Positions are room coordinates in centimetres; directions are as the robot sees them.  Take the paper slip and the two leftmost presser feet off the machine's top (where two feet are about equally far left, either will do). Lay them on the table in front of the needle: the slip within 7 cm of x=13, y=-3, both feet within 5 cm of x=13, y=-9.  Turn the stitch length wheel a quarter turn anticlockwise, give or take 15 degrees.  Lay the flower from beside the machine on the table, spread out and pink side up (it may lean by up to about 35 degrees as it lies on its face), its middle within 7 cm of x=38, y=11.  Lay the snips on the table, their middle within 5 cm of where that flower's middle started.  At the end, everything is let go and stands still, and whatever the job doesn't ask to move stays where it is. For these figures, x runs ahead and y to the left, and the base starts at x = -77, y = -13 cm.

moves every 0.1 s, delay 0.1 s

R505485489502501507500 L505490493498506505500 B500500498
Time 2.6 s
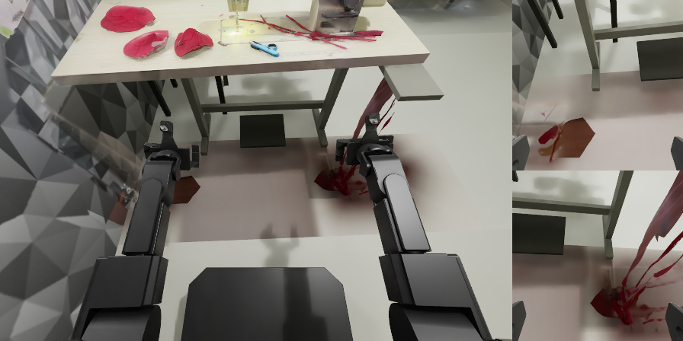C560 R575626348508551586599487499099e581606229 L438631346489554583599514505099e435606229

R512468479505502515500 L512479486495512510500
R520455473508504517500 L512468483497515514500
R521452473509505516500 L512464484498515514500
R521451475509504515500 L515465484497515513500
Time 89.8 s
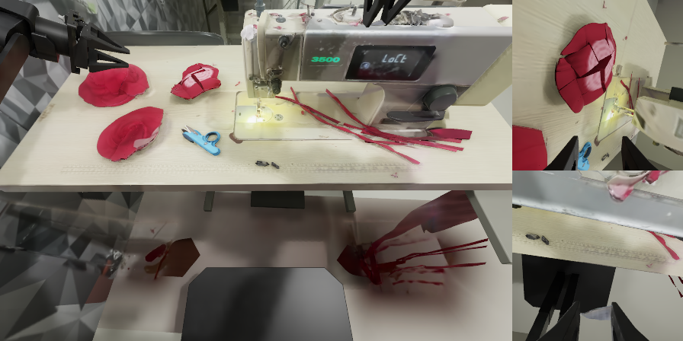C559 R535535324499600501598501519022e599473291 L424571366579553530550415519030e385545273

R469510470499485499490e484510516
R467518473499484499490e480516522
R466521475499484499490
R467522480498485499490
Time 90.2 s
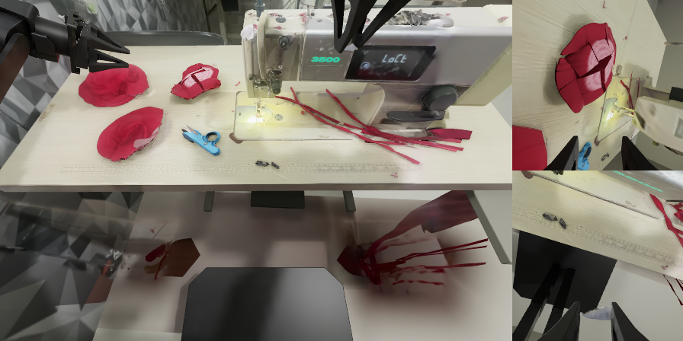C559 R526539316499600501594500533022e594476295 L424571366579553530550415519030e385545273

R467523487499485499490
R468527490499487499490
R470527494499488499490e471521521
R470528496499487499490e471522520
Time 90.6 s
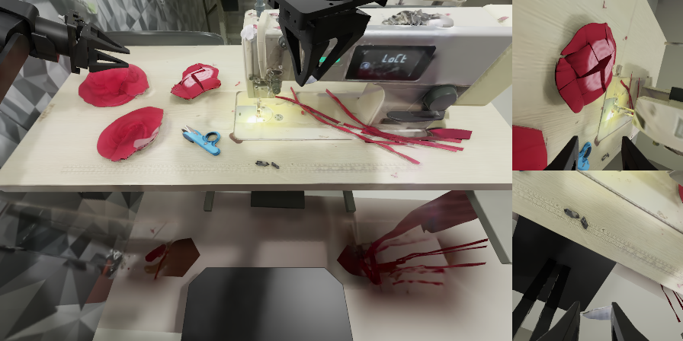C559 R514547312499600501587500549022e585481302 L424571366579553530550415519030e385545273

R471531496498489499490
R471529501499490499490
R471529502499489499490
R472530502499490499490
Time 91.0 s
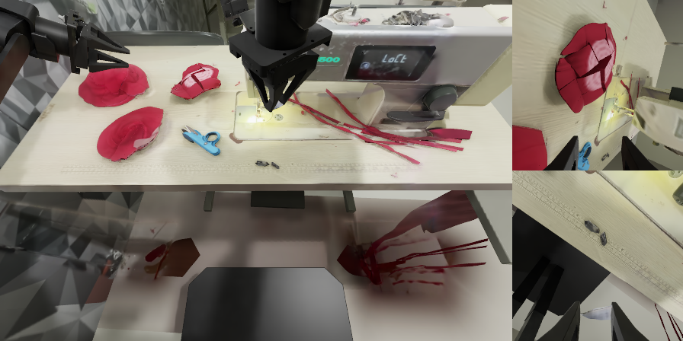C559 R503559312499600500576500565022e574489308 L424571366579553530550415519030e385545273

R474532502499490499490
R476534502499490499490
R479534502499490499490
R482536502499494499490
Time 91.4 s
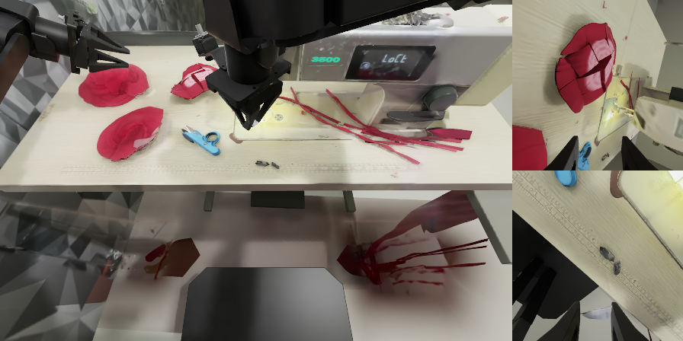C559 R494571312499600500566501575022e566496312 L424571366579553530550415519030e385545273

R486538502e477521506
R487539502e479523506
R492535501
R494530501
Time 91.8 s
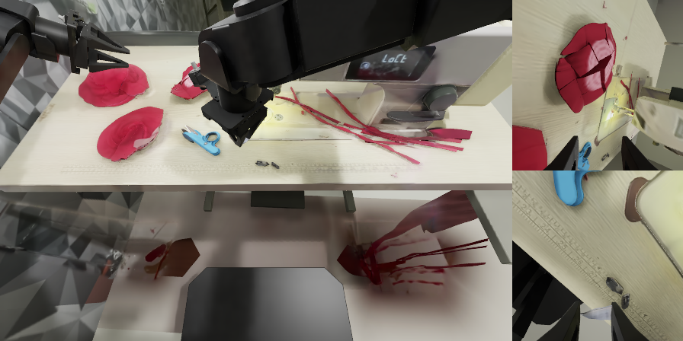C559 R491583314499600500565501576022e561503314 L424571366579553530550415519030e385545273

R497526500
R496521500
R495517499
R495514499
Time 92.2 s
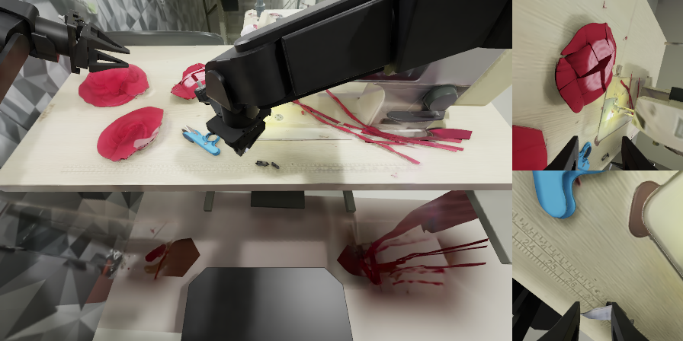C559 R491592315500600499565501576022e559509315 L424571366579553530550415519030e385545273

R495510499
R495510498
R495510498
R495511497
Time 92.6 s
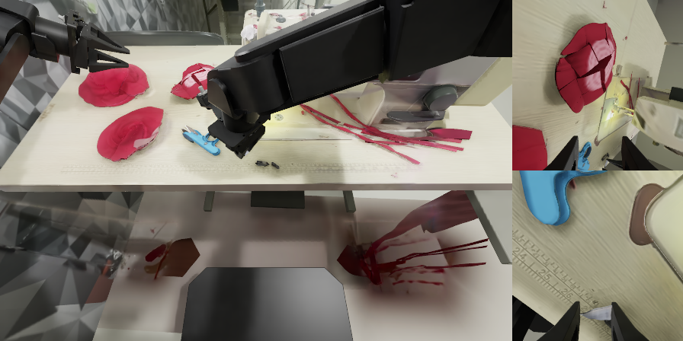C559 R491595315500600500566501575022e558512315 L424571366579553530550415519030e385545273

R495510497
R495508497
R495507498
R495505498500498500514
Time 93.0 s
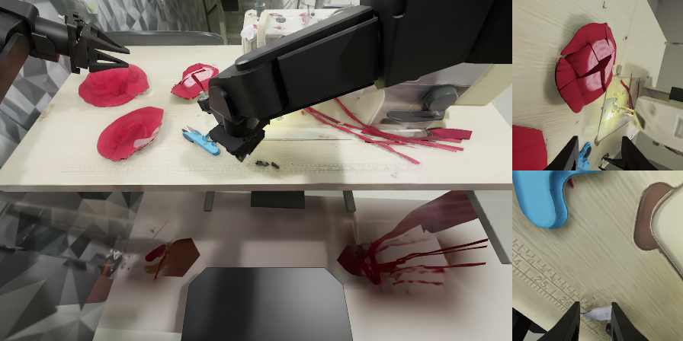C559 R491597315500600499565501576022e558513315 L424571366579553530550415519030e385545273

R495504498500498500511e496507500
R496503497500499499508e496506500
R496503496
R494500498
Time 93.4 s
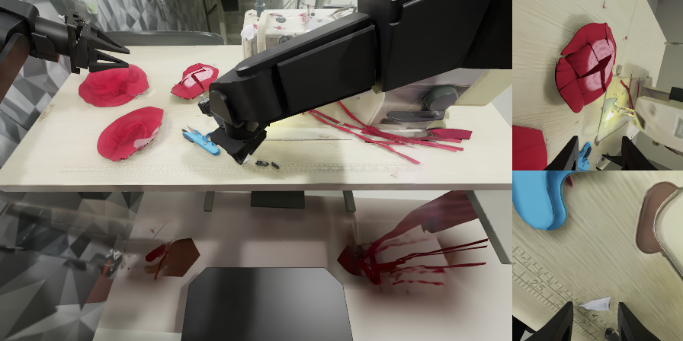C559 R491598315501600500565500576031e558515315 L424571366579553530550415519030e385545273

R494500499
R495500498
R497500499
R498500499
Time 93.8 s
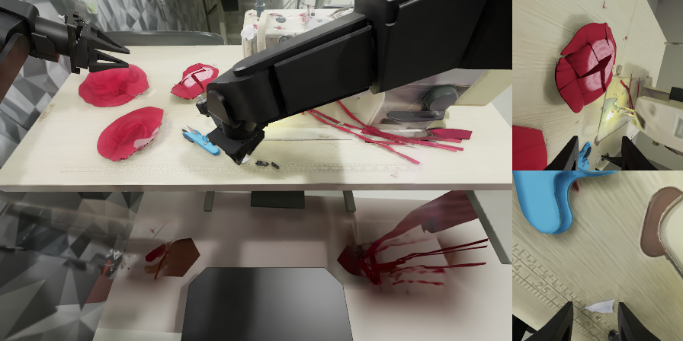C559 R490598315500600500564500577031e557515315 L424571366579553530550415519030e385545273

hold
hold
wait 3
R502483498
R505465496
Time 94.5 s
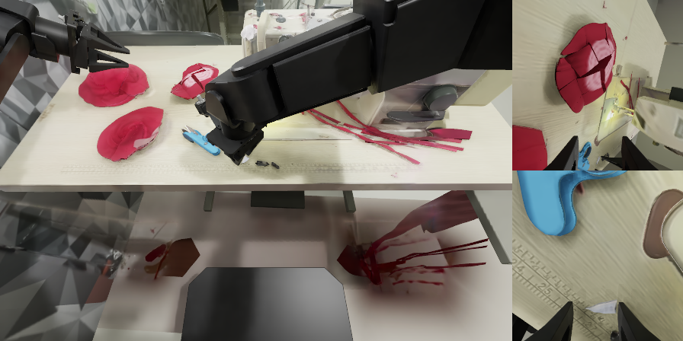C559 R490597314501600499565500576031e558513315 L424571366579553530550415519030e385545273

R513457490
R521458484502498501500
R532466478
R533468476
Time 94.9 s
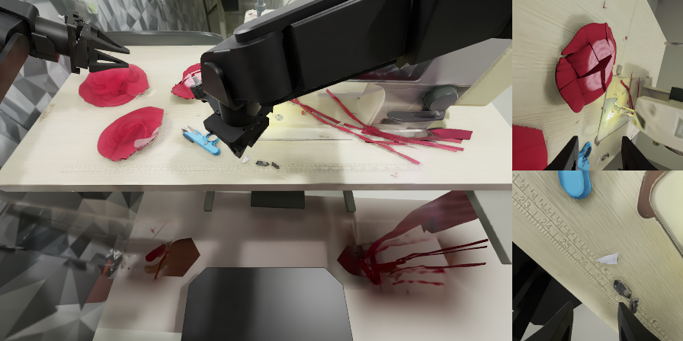C560 R498582308501600500565500576031e565504312 L428570365580553529550415518030e388544272

R520479485
R510491493
R505498498
R505498499
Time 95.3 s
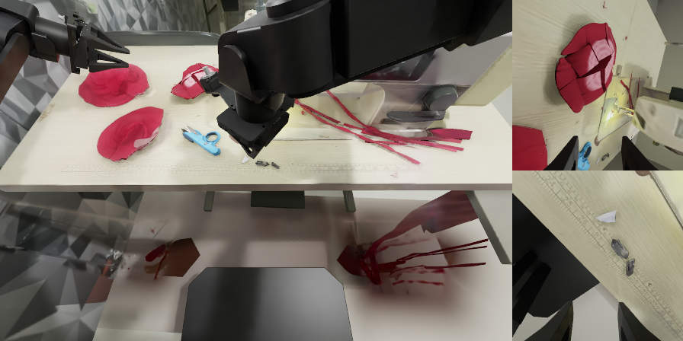C559 R499578305500600500563500577031e568501313 L424571366579553530550415519030e385545273

R505498499
R505499499
R505498500
R503498501
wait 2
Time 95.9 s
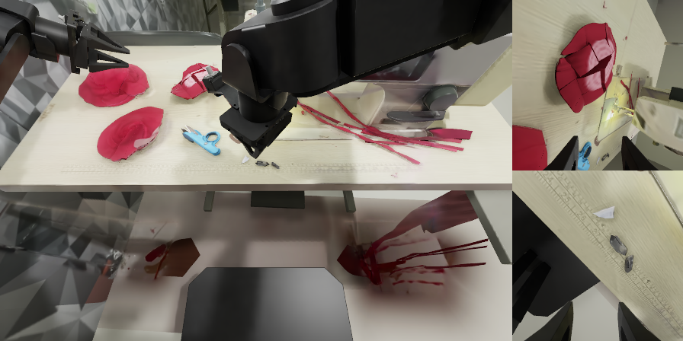C559 R500577305500600500564500577031e568500313 L424571366579553530550415519030e385545273

hold
hold
hold
hold
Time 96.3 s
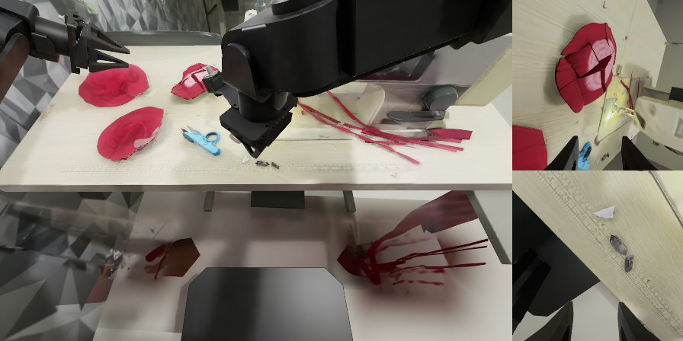C559 R500577305500600500563500577031e568500312 L424571366579553530550415519030e385545273

hold
hold
hold
hold
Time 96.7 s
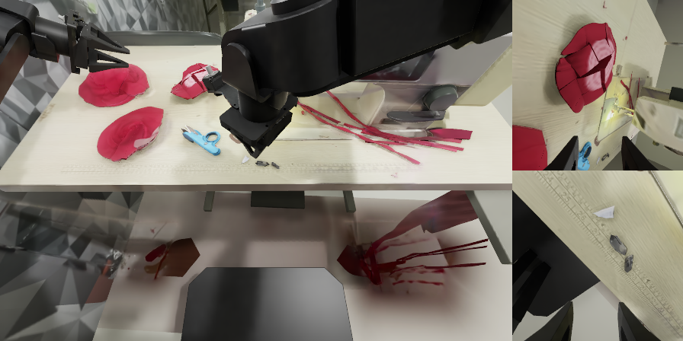C559 R500577305500600500564500577031e569500312 L424571366579553530550415519030e385545273

hold
hold
hold
hold
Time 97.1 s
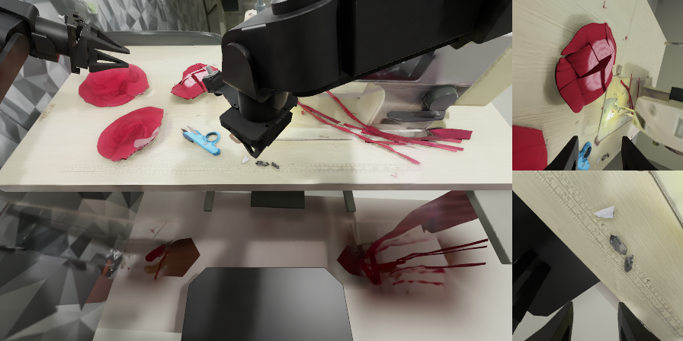C559 R500577305500600500564500577031e569500312 L424571366579553530550415519030e385545273

done
